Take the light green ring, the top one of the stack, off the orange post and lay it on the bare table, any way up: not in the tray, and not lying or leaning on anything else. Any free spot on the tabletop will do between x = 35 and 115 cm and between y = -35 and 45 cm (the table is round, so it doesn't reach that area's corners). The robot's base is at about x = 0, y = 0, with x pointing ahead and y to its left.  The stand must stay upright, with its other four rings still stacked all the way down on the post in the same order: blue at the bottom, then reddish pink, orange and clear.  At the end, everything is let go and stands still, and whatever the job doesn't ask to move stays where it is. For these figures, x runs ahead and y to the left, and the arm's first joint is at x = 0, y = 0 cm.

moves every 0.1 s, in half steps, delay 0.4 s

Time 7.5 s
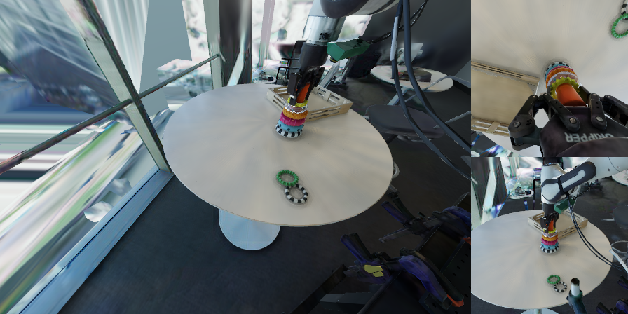C546 R556562379500600500419500442065e614454283

R499426496
R499428498
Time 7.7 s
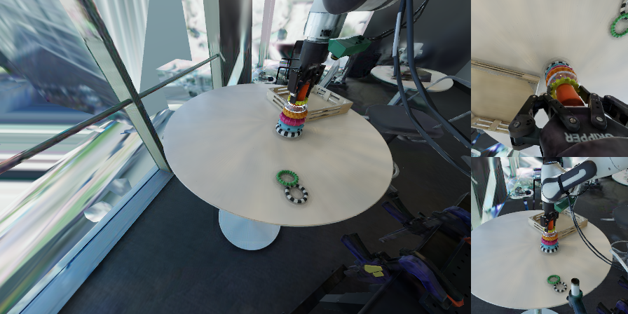C546 R555559380499600501419500442065e614453282

R499430498
R499432498
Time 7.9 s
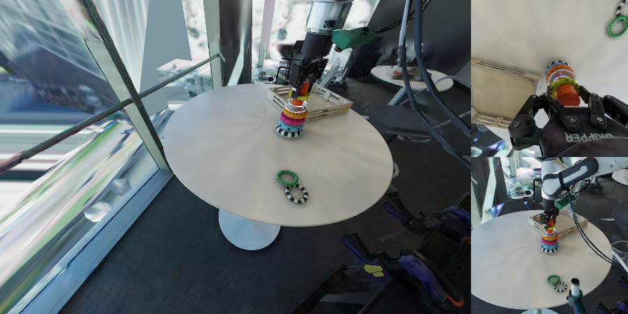C546 R556554380499600501419500442065e615451280

R499448498
R499464498
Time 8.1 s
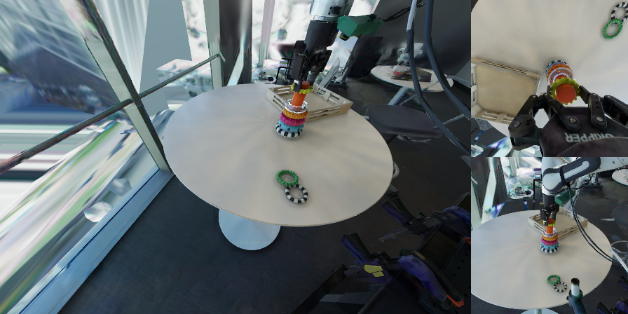C546 R556548379499600501419500442065e616450279

R500482500
R500494500
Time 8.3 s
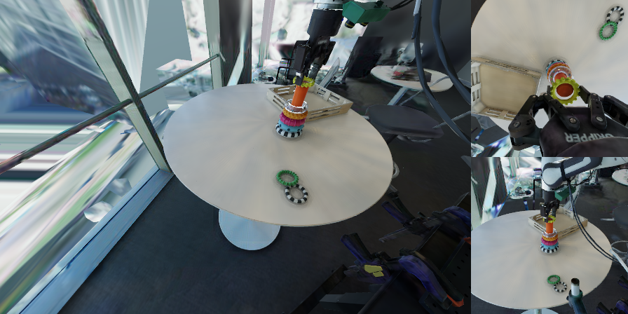C546 R556543379499600502419500442065e617449278

hold
hold
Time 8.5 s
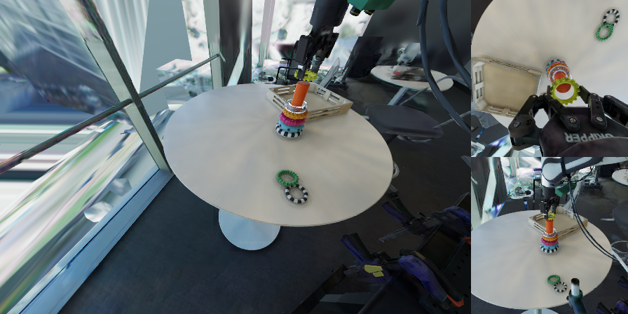C546 R556540379499600502419500442065e617448277

R511498490
R523500479
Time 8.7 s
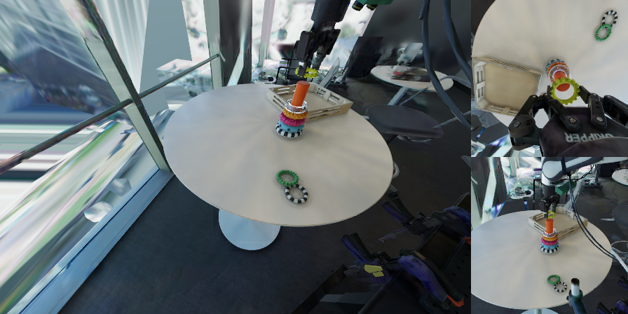C546 R556539379499600502419500442065e617448277

R542502462
R561506443
R567508437
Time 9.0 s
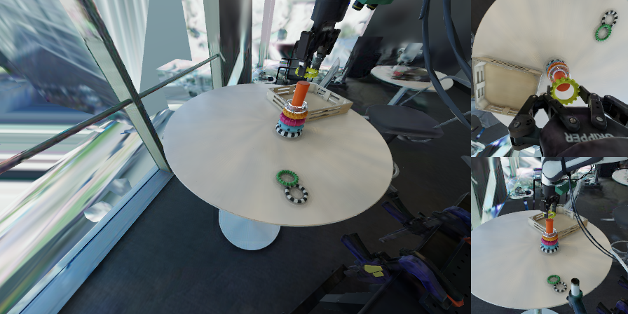C546 R556539379499600501419500442065e617448277

R570516433
R571524431
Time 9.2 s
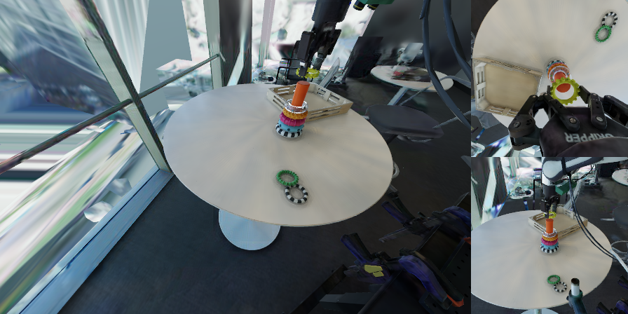C546 R557540378500600501419500442065e618447276

R572534428
R557528440
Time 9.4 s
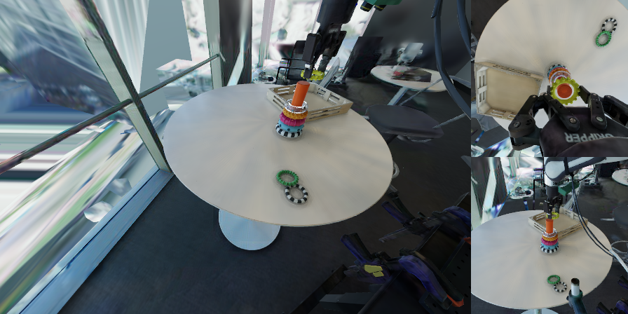C546 R562540374501600499419500442065e620445274

R554538443
R551546446
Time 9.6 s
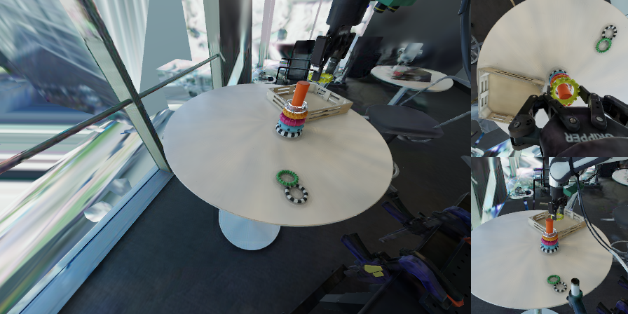C546 R567541370501600499419500442065e622442270

R555558445
R544550455
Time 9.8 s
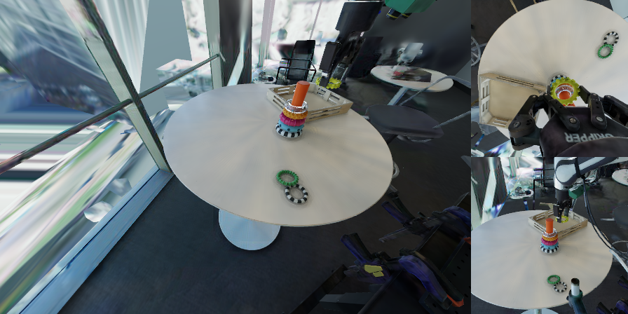C546 R572544366501600498419500442065e625440267

R539556459
R534564465
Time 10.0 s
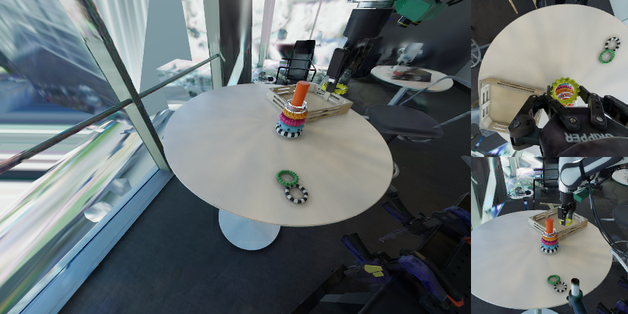C546 R575547363501600498419500442065e627438264

R532574465
R526562472
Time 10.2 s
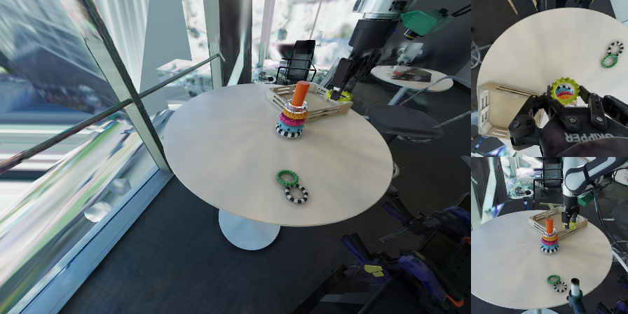C546 R579552359501600498419500442065e628437263

R522568478
R518574483
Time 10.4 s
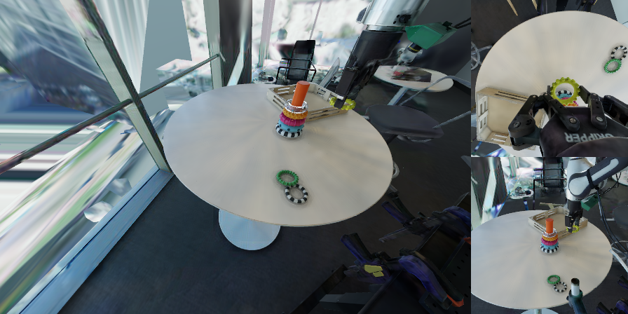C546 R582556357501600498419500442065e629437262

R516586486
R512574492
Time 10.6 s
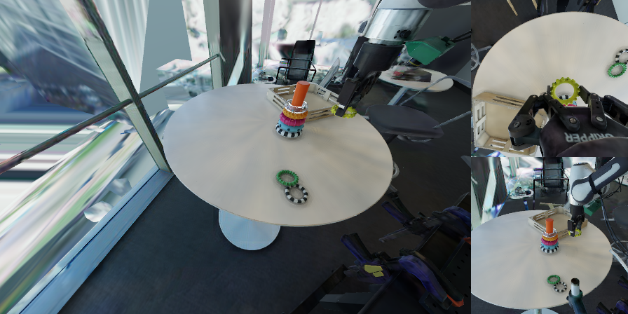C546 R584562354501600498419500442065e629437262

R507580495
R503578501
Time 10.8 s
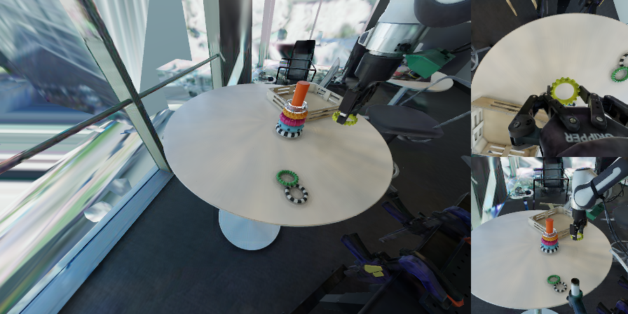C546 R586566352501600499419500442065e629437262

R501578502
R499564504
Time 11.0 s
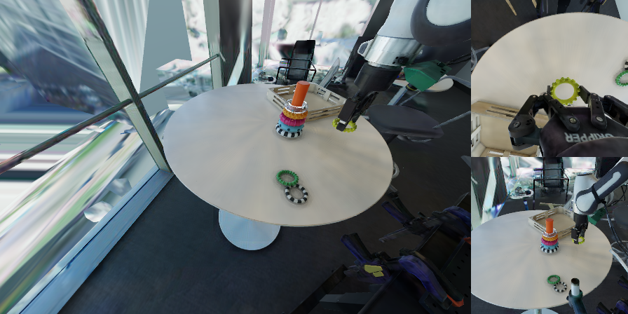C546 R588572351501600499419500442065e628438264

R498556505
R496548508
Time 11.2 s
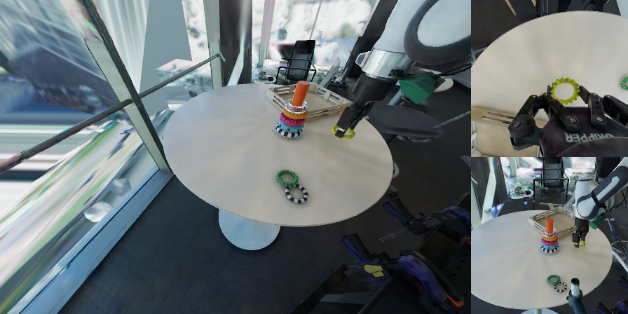C546 R588577350501600499419500442065e627439266

R496542506
R496538506
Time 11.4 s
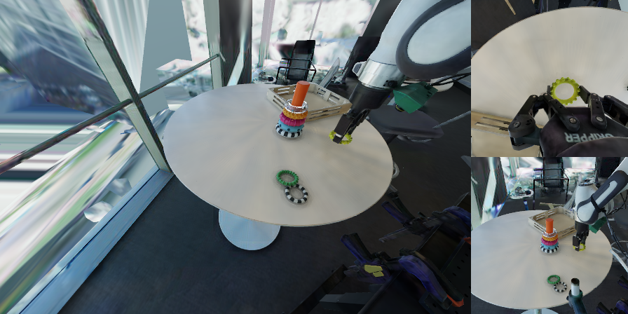C546 R589582350501600499419500442065e626440268

R496534506
R494526506
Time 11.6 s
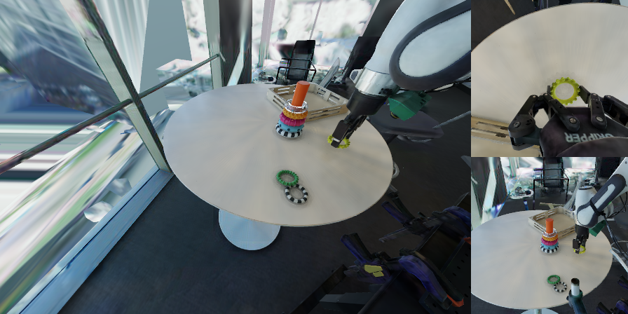C546 R589585350501600499419500442065e625442270

R494524506
R494524506
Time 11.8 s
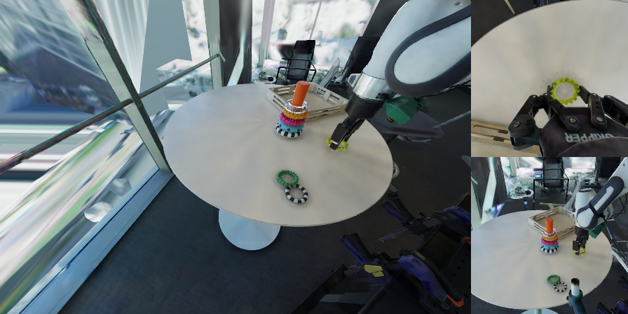C546 R589588350501600499419500442065e624443272

R494524506
R492524507
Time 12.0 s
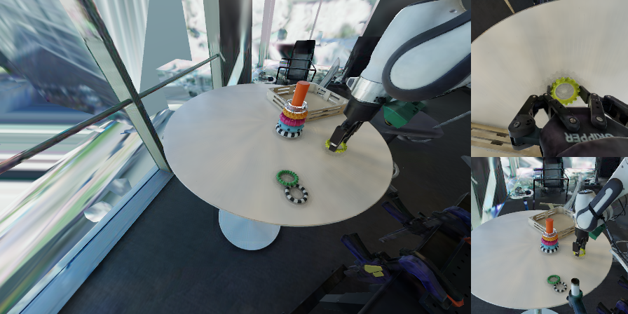C546 R589590349501600499419500442065e624443273

R492520507
R492516507
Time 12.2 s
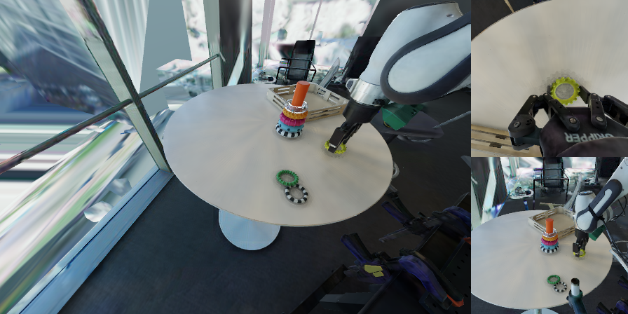C546 R589590349501600499419500442065e623444273

R492512507
R492510507
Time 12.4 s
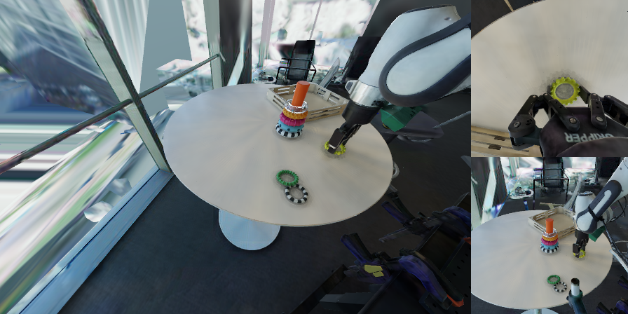C546 R590592349501600499419500442065e623444274

R491508505
R492506503
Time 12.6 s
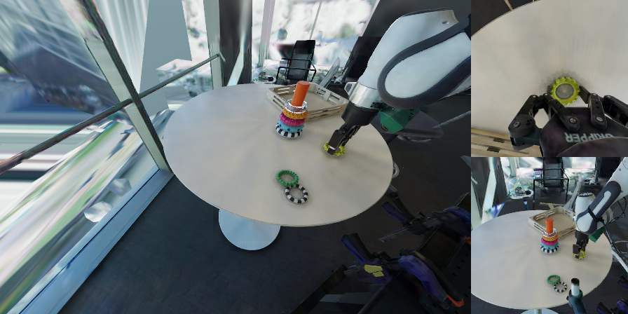C546 R590593349501600499419501442065e623445274

R492502503
R495500504
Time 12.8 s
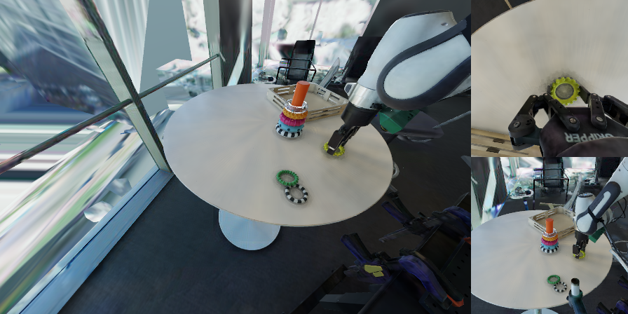C546 R589593350501600500419500442065e623445275

R497498503
hold
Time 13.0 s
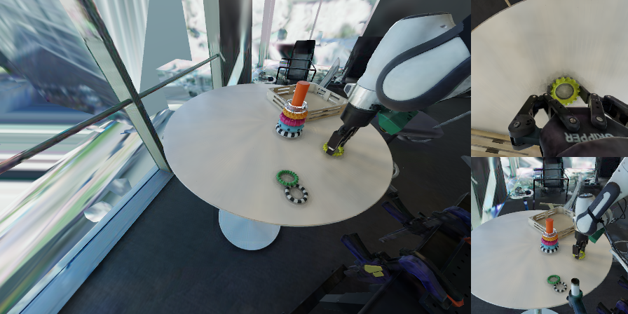C546 R589594350500600500419500442065e622445275

hold
hold
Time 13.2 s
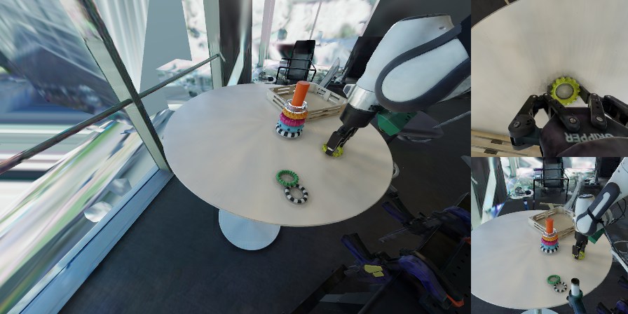C546 R589594350500600500419500442065e622445276

hold
R501500497500500500523
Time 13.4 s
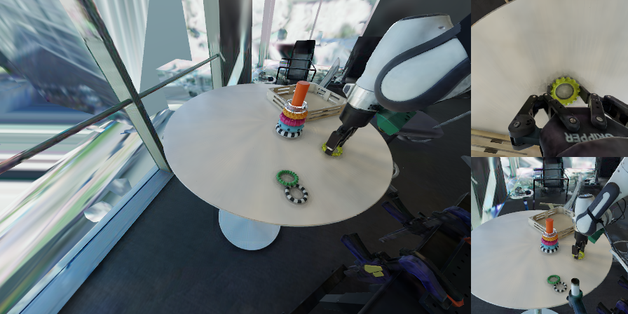C546 R588594350500600500419500442065e622445276

R501500497500500500523
R501500497500500500522
R501500497500500500513
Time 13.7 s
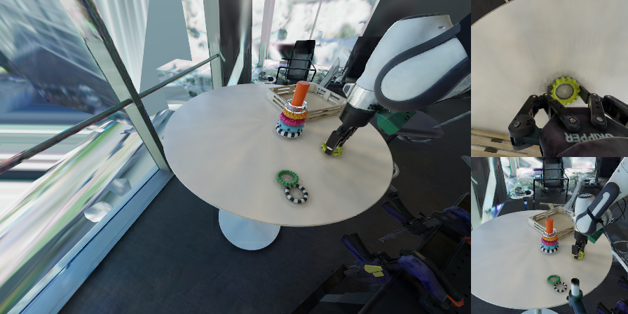C546 R588594350500600500419500442065e622445276

R501484497
R501470497
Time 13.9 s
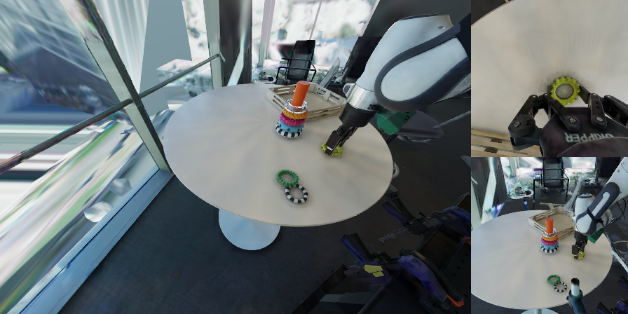C546 R588594350500600500419500442075e622445276

R501432497
R501394497
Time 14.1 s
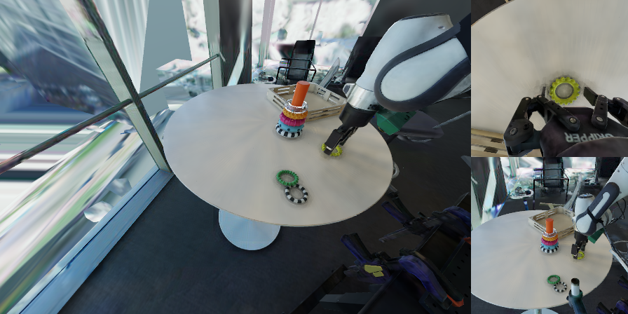C546 R588594350500600500419500442088e622445276

R504372492
R507364489
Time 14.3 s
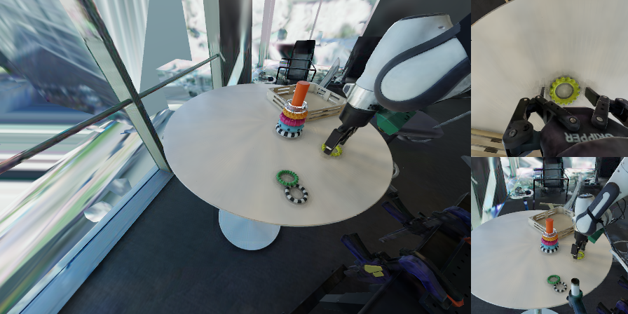C546 R588593351500600500419500442088e623445275

R510394486
R514430485
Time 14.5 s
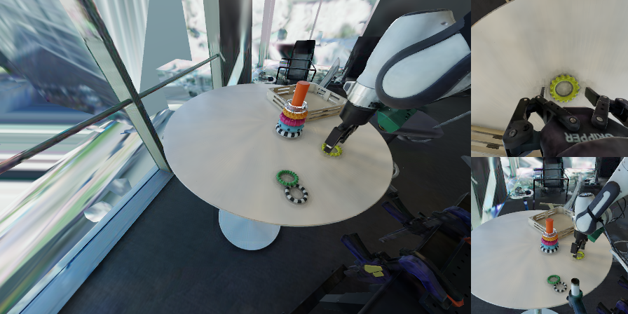C546 R588589351499600501419500442088e624444273

R514464487
R516486486
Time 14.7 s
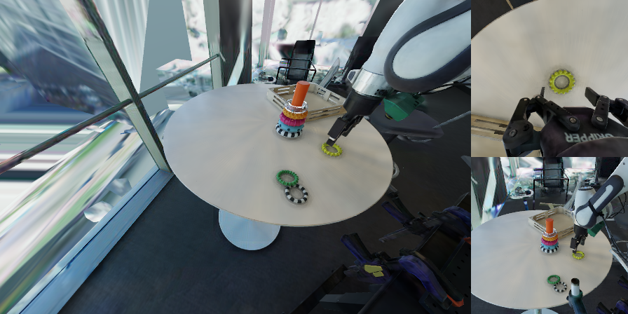C546 R587580352499600501419499442088e626440269

R516494486
R517496488
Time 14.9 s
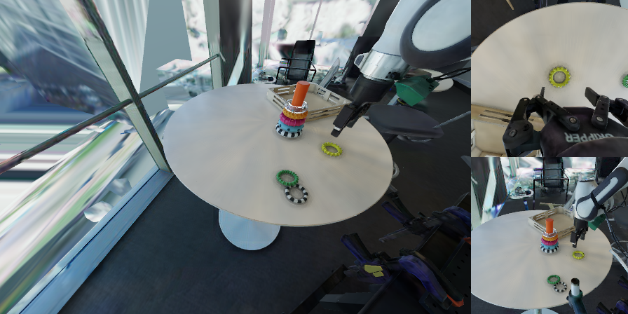C546 R586573352498600501419499442088e628438265

R515496488
R515496488
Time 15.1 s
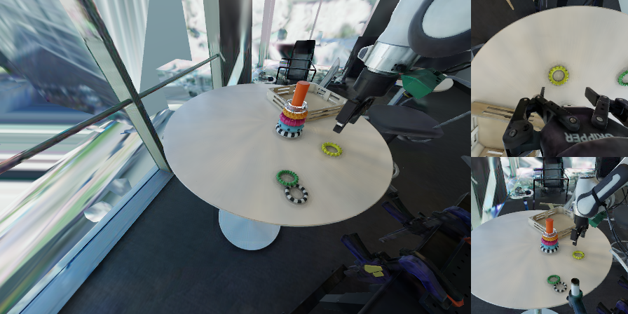C546 R586572352498600501419499442088e629438264

R514494491
R512494492
R509492495
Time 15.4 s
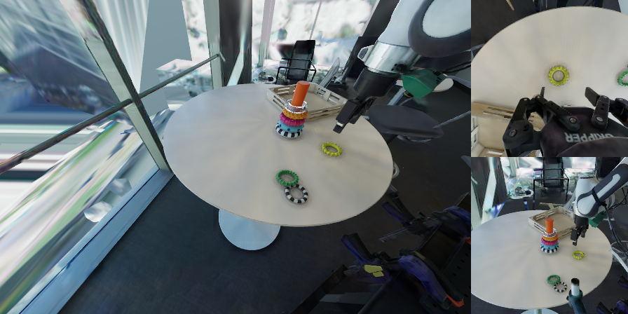C546 R587572352498600501419499442088e629438264

R505494496
R501496497
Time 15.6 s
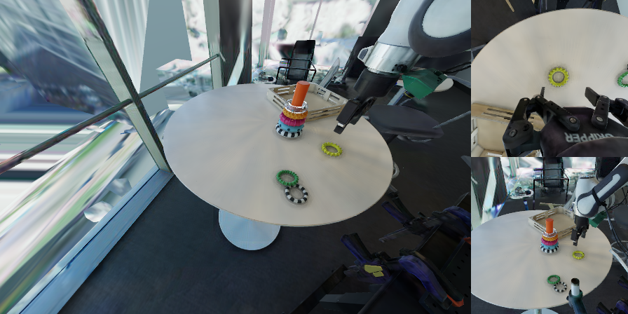C546 R587572351499600500419499442088e629438264

hold
hold
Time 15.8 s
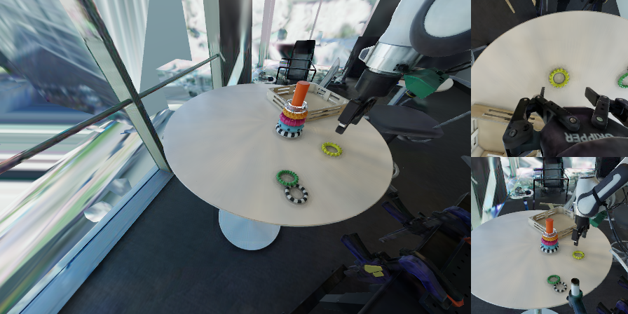C546 R588572351499600500419499442088e629437263

hold
hold
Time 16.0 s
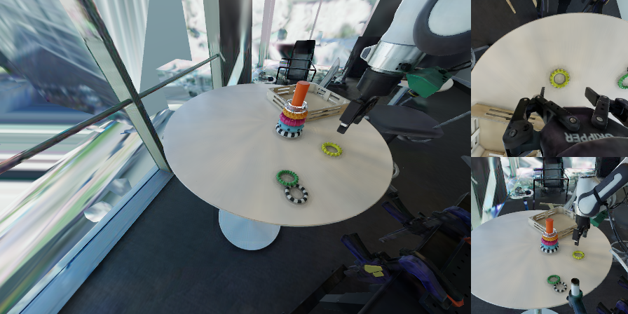C546 R589571350500600500419500442088e629437263

hold
hold
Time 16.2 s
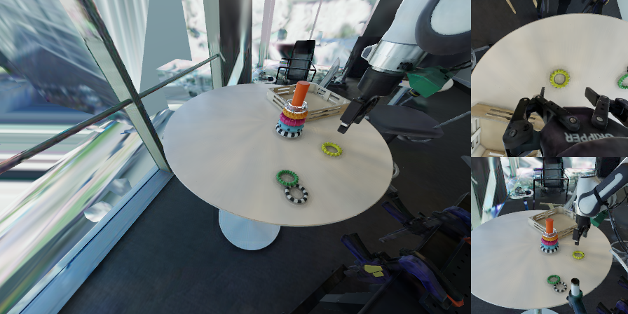C546 R589571350500600500419500442088e630437262

hold
hold
